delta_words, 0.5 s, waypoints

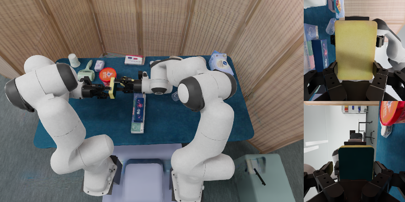R -200 930 608, -100 1 3, 1 100 1, 85. L -229 936 564, 100 0 -2, 0 -100 0, 64. Camera 1141, 1 88 48, 100 -1 0

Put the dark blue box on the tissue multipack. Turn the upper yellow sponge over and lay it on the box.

R left 13 down 4 away 8 tipnear 1 close 40 L left 1 tipaway 0 close 19
